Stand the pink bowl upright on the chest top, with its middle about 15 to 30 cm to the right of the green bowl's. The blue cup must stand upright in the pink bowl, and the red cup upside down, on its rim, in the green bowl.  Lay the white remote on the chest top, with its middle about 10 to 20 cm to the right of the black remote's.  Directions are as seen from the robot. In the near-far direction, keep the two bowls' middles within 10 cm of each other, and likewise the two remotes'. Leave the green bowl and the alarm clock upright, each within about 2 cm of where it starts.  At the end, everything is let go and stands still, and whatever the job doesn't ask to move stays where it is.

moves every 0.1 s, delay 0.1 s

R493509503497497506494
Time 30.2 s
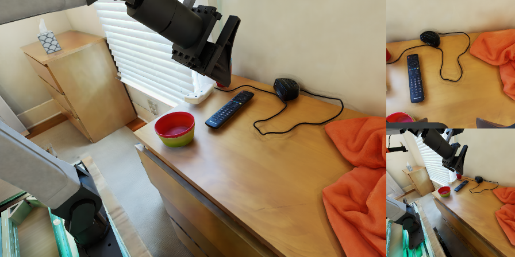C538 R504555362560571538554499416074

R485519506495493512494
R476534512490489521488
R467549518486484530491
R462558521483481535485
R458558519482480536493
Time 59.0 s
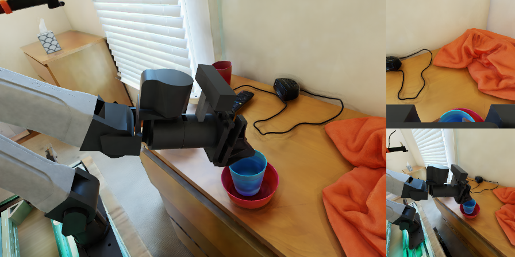C538 R514583346585538535534510407033

R499494574503487494509
R501489576504487493505
R502484579505487491510
R502482581505486491506
R500484581505486491510
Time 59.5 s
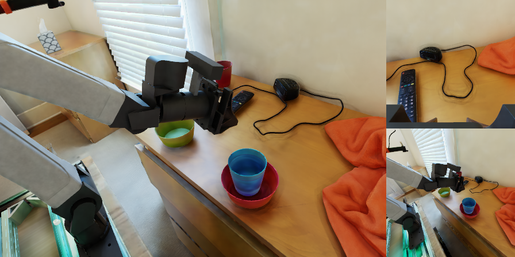C538 R510586373576538553554507416047

R499486581505485492505
R497488581505484492510
R496490582504484493505
R494491583503483493510
R492492583502482493505
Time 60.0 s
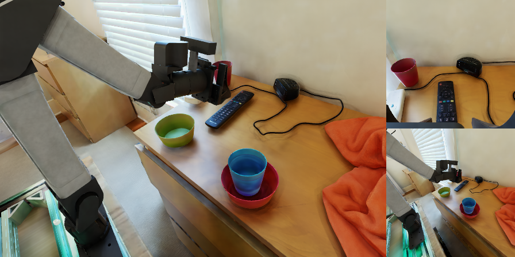C538 R507585404565533569571505430061

R491493582503481493510
R490495582503481493505
R491507571503485494506
R492518560503488495500
R493533541502492497500
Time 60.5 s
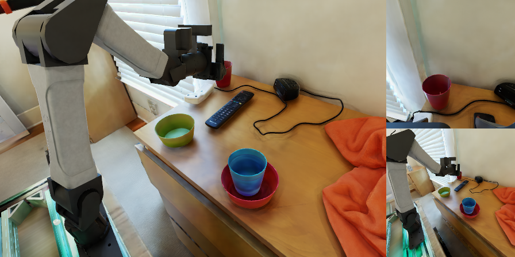C538 R504585437550526582585501448073

R495541529501496498500
R496534519501497498500
R496522517502498498500
R497505515504498497500
R499496514504499497500
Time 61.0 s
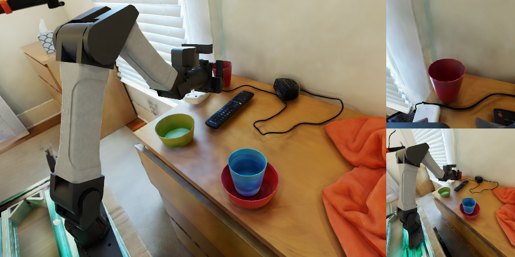C538 R503600441547530583587501450073

R499494513504499497500
R499497511503498498500
R498499510502498498500
R498501509
R498501508
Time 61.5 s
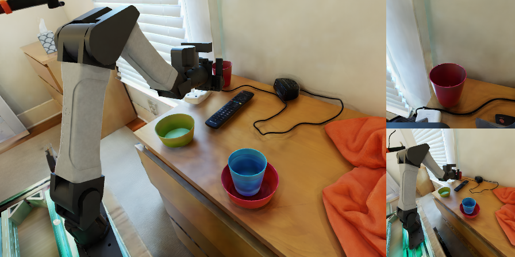C538 R503598443547527584587500451073

R497503505
R498502502
R500501500
hold
hold
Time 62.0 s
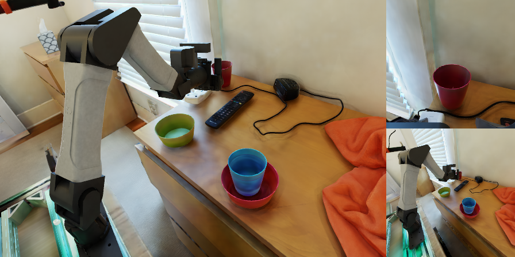C538 R502598444547526585588500452073

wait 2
R504504505
R507508511500501501500
R513513521
R515517526
R515518526498500502500
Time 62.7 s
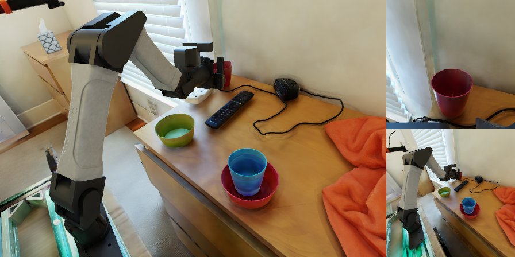C538 R506600451547523585588500452073

R513518523496500503500
R511515519496500503500
R510514517496500503500
R508512512496500503500
R506512508496501503500
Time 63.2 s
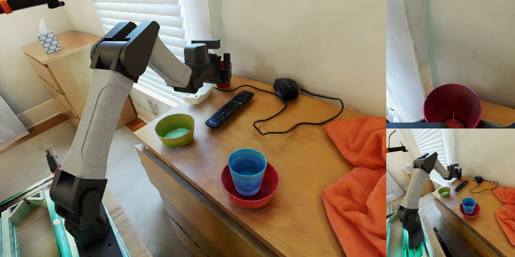C538 R511601461547521586588500452073

R503512503496501503500
R502511501496501503500
R500511498496500503500
R499512497496500503500
R499512497496500503500
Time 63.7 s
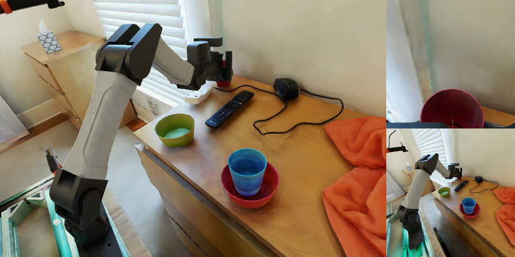C538 R513601464547522585588500452073

R499512497496500503500
R499512496496500503500
R499511496497501503500
R500508497
R500504498
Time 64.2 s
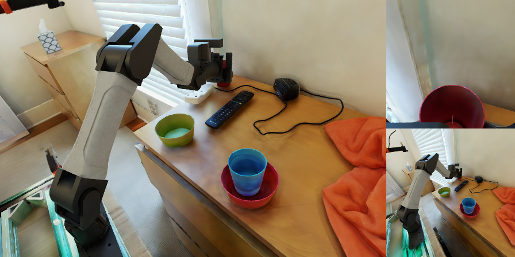C538 R513603463547525585588500452073

hold
hold
hold
hold
R500498500501500500460
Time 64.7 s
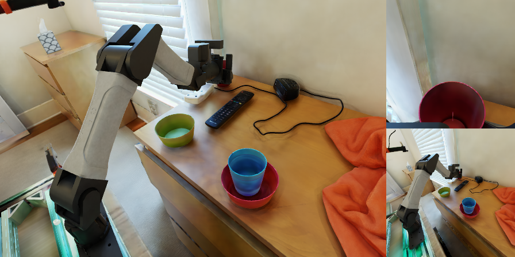C538 R513604463547526585588500452073

R500498500501500500460
R500499500500500500460
R499500500500500500460
R499496500500500500460
R500491499
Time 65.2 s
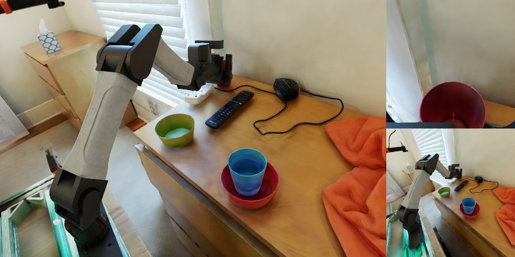C538 R512604463547526585587501452066

R499482497
R498472495
R496464492
R495457489
R496455492
R497457495504500497490
R498466497503500498490
